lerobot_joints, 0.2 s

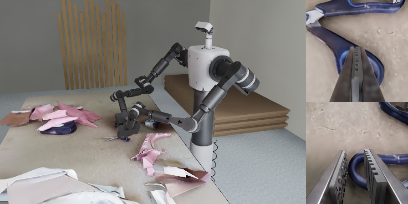R joints -49 82 57 -62 60 84 -75, 554 -67 21, -8 57 -82, 99 15 1, 16. L joints -128 -95 142 -65 -50 66 43, 601 17 21, 3 -57 -82, -100 -4 0, 0. Camera 985 1618 874, -32 -88 -34, -94 34 0
{"right_j1.pos": -49.5, "right_j2.pos": 82.1, "right_j3.pos": 56.5, "right_j4.pos": -61.9, "right_j5.pos": 60.4, "right_j6.pos": 83.9, "right_j7.pos": -74.5, "right_grip.pos": 20, "left_j1.pos": -128.1, "left_j2.pos": -94.8, "left_j3.pos": 142.2, "left_j4.pos": -65.1, "left_j5.pos": -49.7, "left_j6.pos": 66.4, "left_j7.pos": 43.2, "left_grip.pos": 0}

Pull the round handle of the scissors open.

{"right_j1.pos": -49.5, "right_j2.pos": 82.1, "right_j3.pos": 56.5, "right_j4.pos": -61.9, "right_j5.pos": 60.4, "right_j6.pos": 83.9, "right_j7.pos": -74.5, "right_grip.pos": 0, "left_j1.pos": -128.9, "left_j2.pos": -94.8, "left_j3.pos": 141.5, "left_j4.pos": -63.5, "left_j5.pos": -50.4, "left_j6.pos": 66.5, "left_j7.pos": 44.3, "left_grip.pos": 0}
